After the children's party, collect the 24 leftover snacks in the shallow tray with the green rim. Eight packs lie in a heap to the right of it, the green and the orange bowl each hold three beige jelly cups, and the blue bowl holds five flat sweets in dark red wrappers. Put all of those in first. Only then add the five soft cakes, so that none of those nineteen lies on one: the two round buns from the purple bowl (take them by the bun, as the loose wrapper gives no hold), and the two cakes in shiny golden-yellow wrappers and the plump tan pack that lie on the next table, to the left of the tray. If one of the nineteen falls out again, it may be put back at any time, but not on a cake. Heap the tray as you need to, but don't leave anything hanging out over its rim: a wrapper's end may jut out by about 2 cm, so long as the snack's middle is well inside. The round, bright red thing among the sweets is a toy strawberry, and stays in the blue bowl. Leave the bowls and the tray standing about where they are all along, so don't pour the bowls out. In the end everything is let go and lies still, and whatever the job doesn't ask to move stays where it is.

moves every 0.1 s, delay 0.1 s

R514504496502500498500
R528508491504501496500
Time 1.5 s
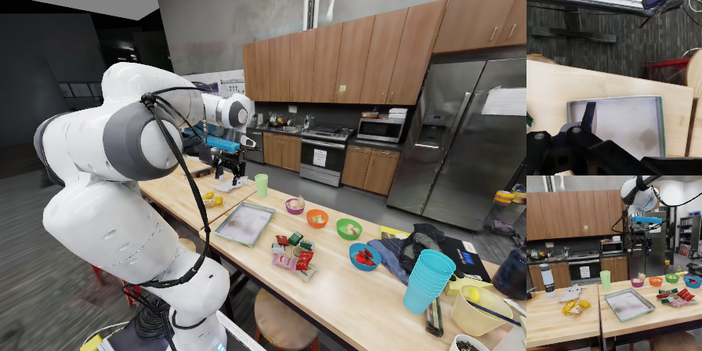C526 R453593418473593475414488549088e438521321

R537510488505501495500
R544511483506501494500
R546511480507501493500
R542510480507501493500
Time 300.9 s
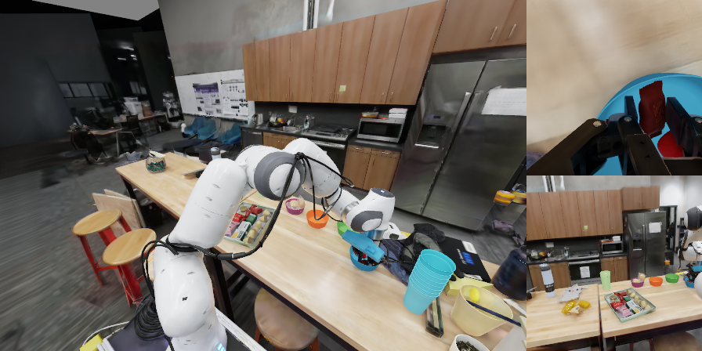C526 R594675382500600499446501584031e497548354

R498503499502501500468
R498502499501500500468
R498501499500500500471
R498500499500500500480
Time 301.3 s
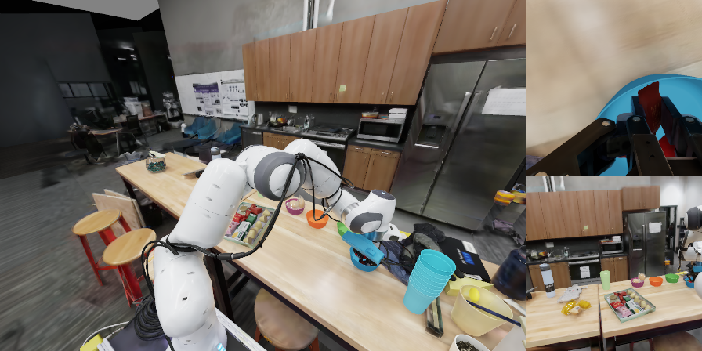C526 R594676382500600500447500585020e497548354

R498500499500500500480
R498500499500500500480
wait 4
R498496499
R497492498
R496488498
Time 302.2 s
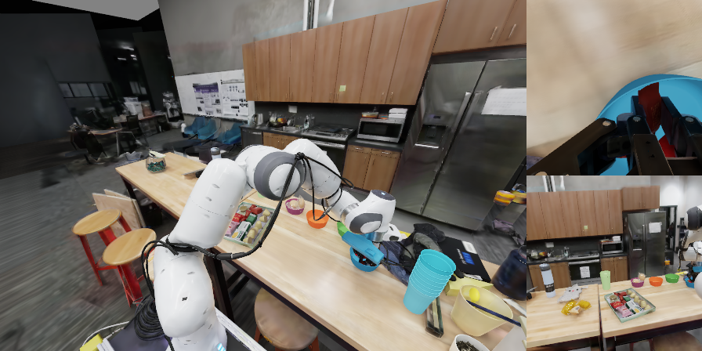C526 R594676382500600501447500585020e496548354

R496484498
R497480498
R498477498
R498474499
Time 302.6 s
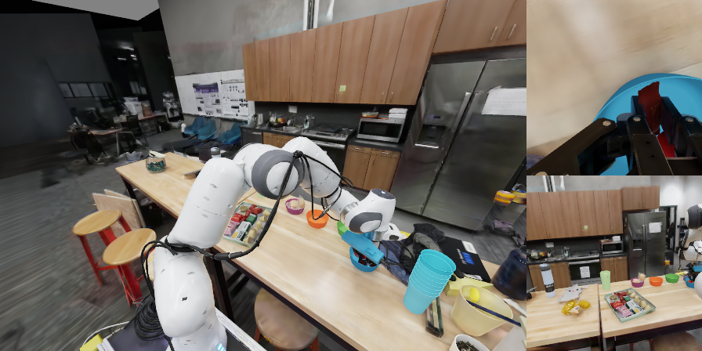C526 R593673381501600501447499585020e495546353

R497473499
R497472499
R497472499
R497457498497499501490
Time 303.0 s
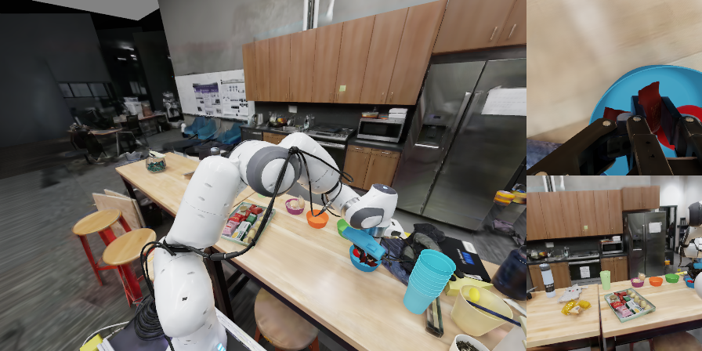C526 R593668381501600502447499585020e493544351

R497441498497499501490
R498449498497500501490
R499462498497500501490
R500479498497501501490
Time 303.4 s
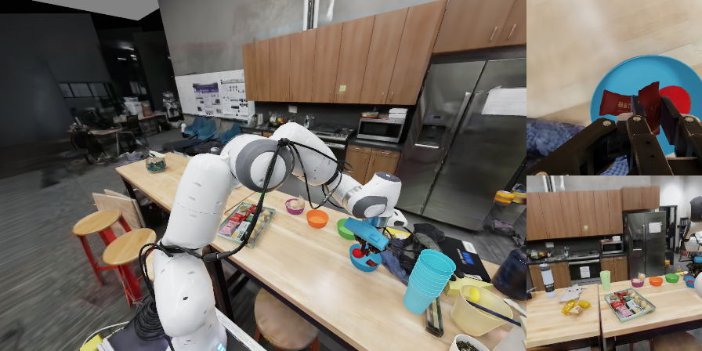C526 R592655382501600503446498584020e489539349

R501491497496501501490
R501496498496501501490
R501496498496501501490
R502495499497501501490
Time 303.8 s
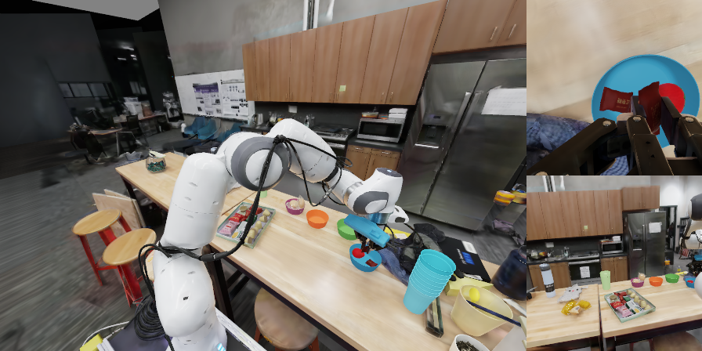C526 R592654381500600502446499584020e488538349

R504495500
R504496501
R504498501
R503501501
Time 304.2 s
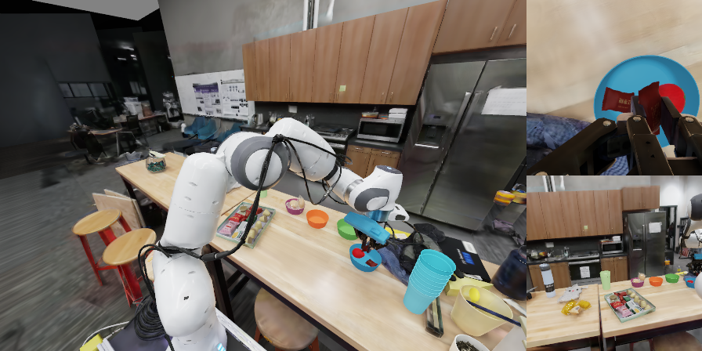C526 R592652381500600500447500585020e488538349

R502503500
R501503500
R501502500
hold
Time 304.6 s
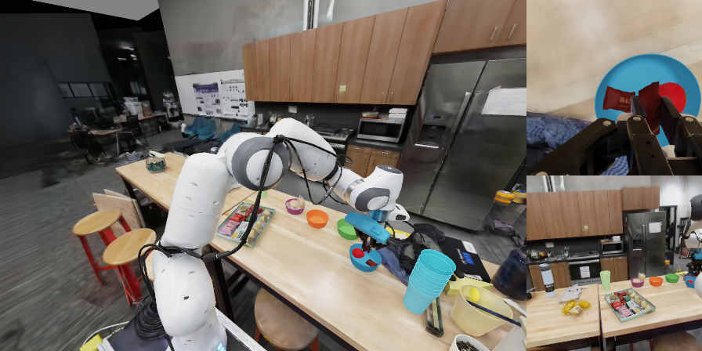C526 R592653381500600500447500585020e488539349

hold
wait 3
R486500506500499500490
R472500512500497500490
R462500517500496500490
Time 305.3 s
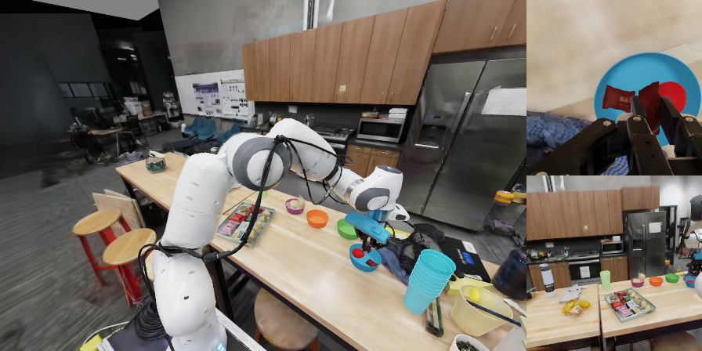C526 R592653382500600500446500584020e488539349

R452499519501495499490
R448496518501495498490
R448495516502495498490
R447495516502495498490
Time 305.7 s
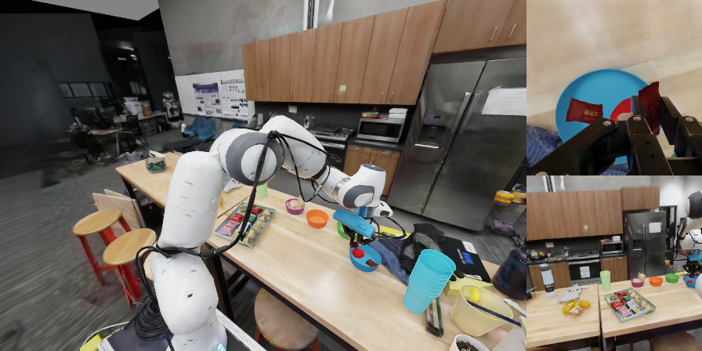C526 R580654389498600498441500581020e482535350

R446495516502495498490
R448495515502495498490
R447496515502495498490
R447496516502495498490
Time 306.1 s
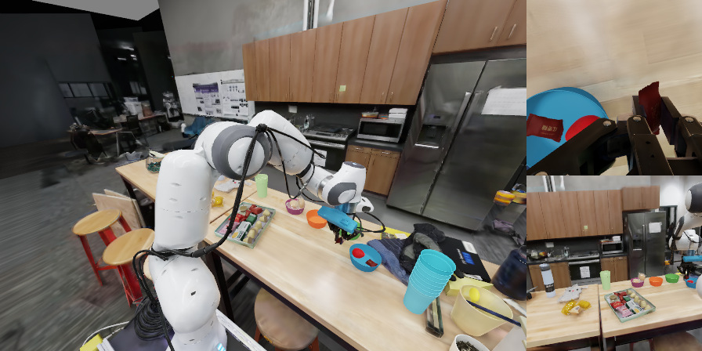C526 R567654395498600498437500578020e476531348

R449496515502495498490
R449496515502495497490
R449496515502495497490
R450496514502496497490
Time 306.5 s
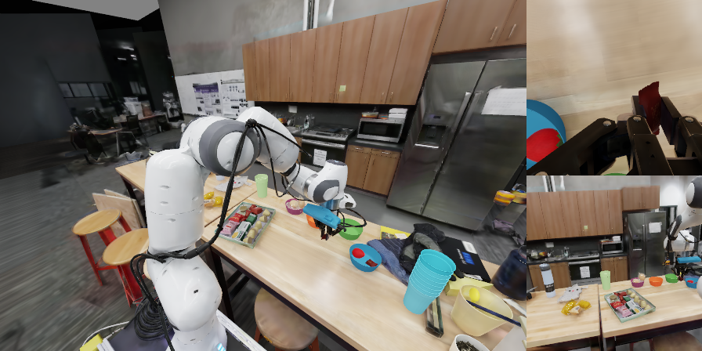C526 R554654401498600498433500574020e470528346

R449496515503495498490
R449496515503495498490
R451496514502495498490
R451496514502495497490
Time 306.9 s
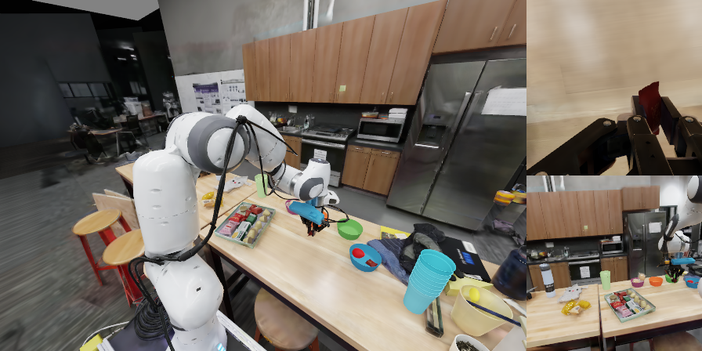C526 R541654407498600498430500571020e464526345

R451496515502495497490
R452497514503495497490
R452497514503495498490
R451497513502495498490
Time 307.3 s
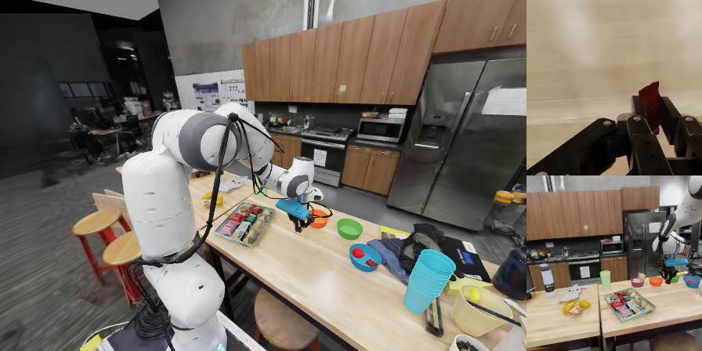C526 R530654413498600498426500568020e460524343

R453496513502495498490
R453496514502495498490
R453497514503495497490
R455497513503495497490
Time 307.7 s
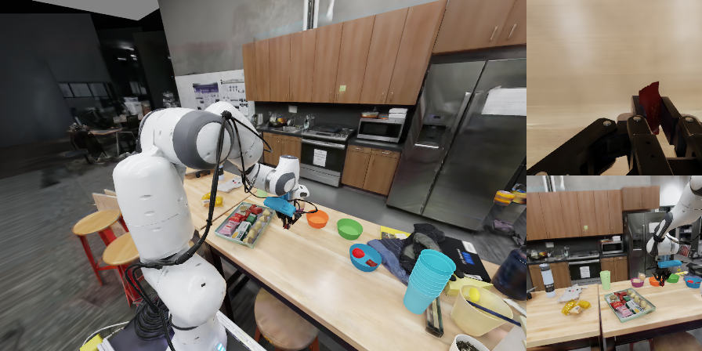C526 R515654420498600498422500563019e456523342

R454497513502495498490
R453497513502495498490
R456497513502495498490
R455498513502495498490
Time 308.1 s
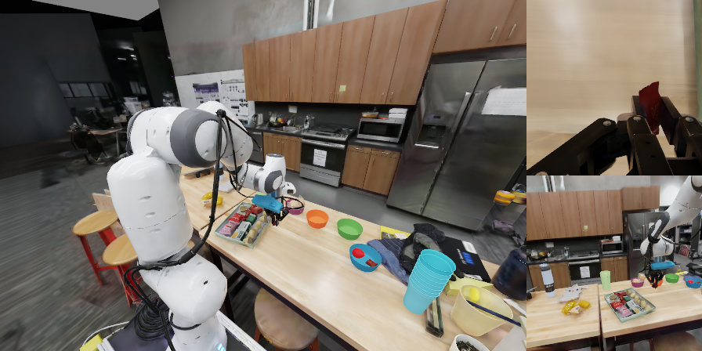C526 R502653426498600498419500559019e453523342

R455498513502495498490
R456498512503496498490
R456498512503495498490
R455498513503495498490
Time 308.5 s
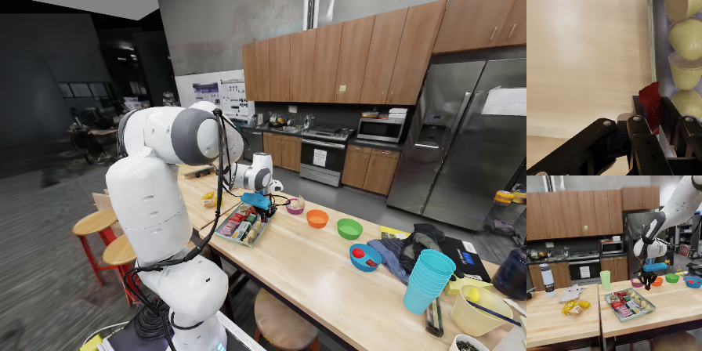C526 R491654431498600498416500555019e451523342

R457498512502495498490
R456498513502496498490
R456498514502495498490
R459498515503495499490
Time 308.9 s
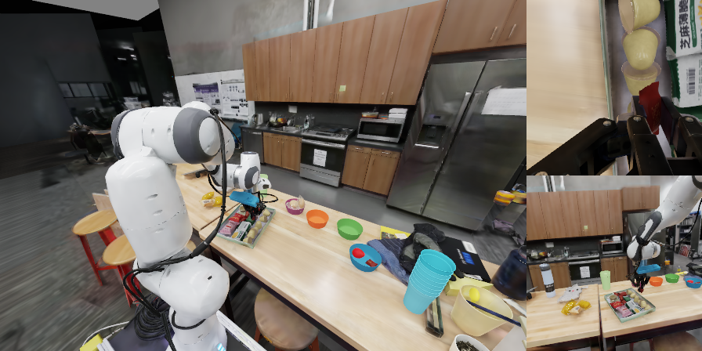C526 R477653436499600498414500551019e449523343

R459500517503495499490
R459502519502495499490
R460505520502496499490
R466519518502496499490
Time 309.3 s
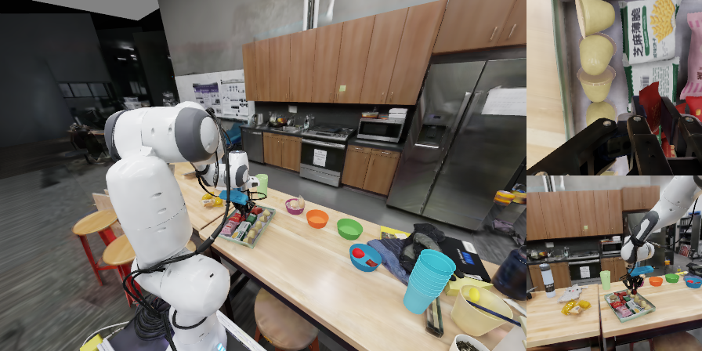C526 R465653441499600499411500546019e447523344

R473532516502497499490
R480537512
R488538509
R493535507
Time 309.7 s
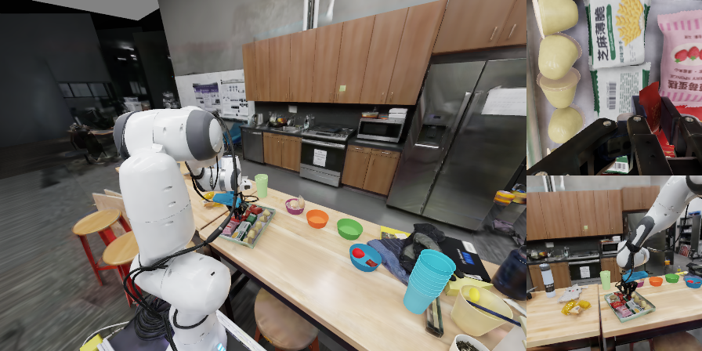C526 R457660444501600499410501543019e448525350

R496527506
R497521505
R498512505502499500517
R499506504502499500517
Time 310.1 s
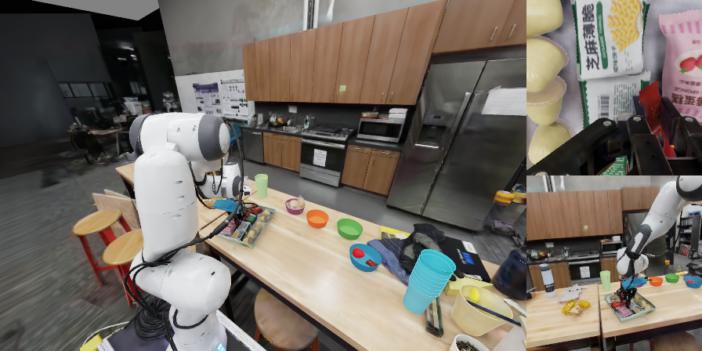C526 R456669445500600498410501543019e450527356

R499502504502500500517
R500500503502500500510
R500500502
hold
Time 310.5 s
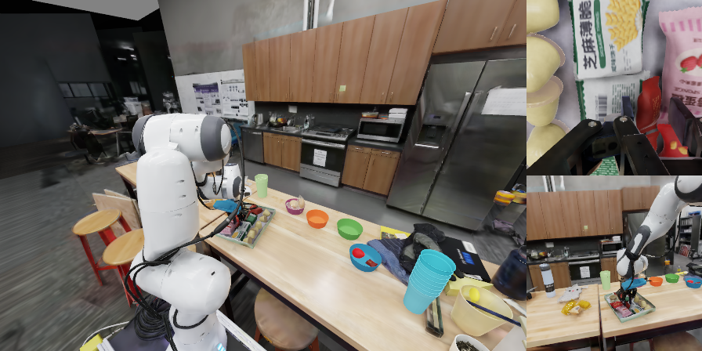C526 R456669445500600499410501543036e450528358

hold
hold
hold
R500501498
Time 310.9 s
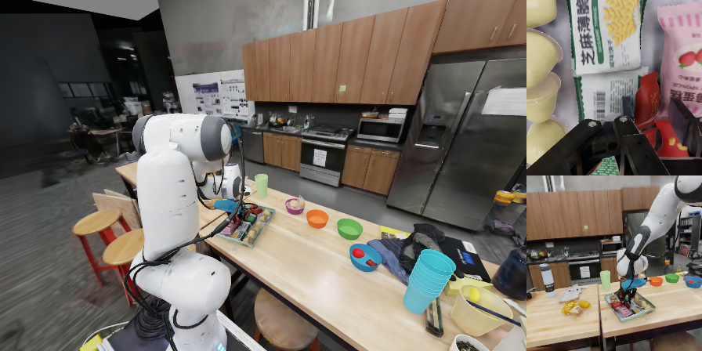C526 R456669446500600500410500543036e450528358

R500501497
R500500498
R500479498
R500457499
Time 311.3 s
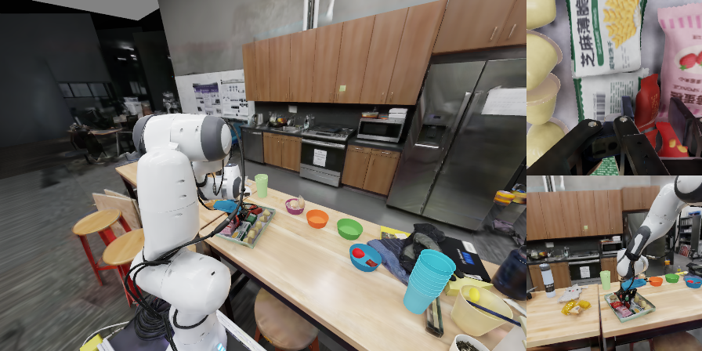C526 R456670446500600500410500543036e450527356

R512443493500497500500
R524436487499495500500
R534448481499493501500
R539463477499492502500
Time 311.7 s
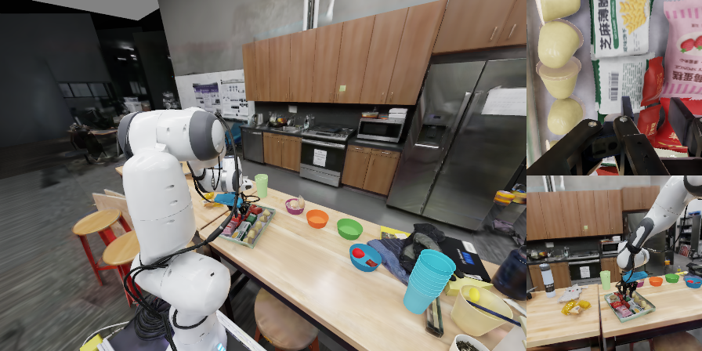C526 R460658446502600501409501541036e448525350

R538478476498492502500
R538487474498492503500
R537490475498492503500
R535490477499492503500
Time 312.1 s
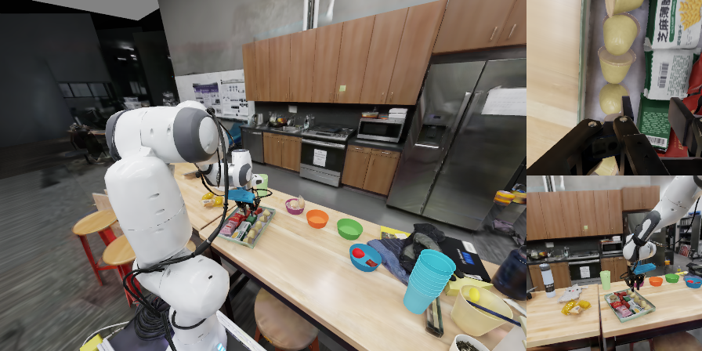C526 R474651440503600501406502535036e448523343

R535489477499492503500
R535488477499492503500
R534488477499492503500
R535488478499492503500
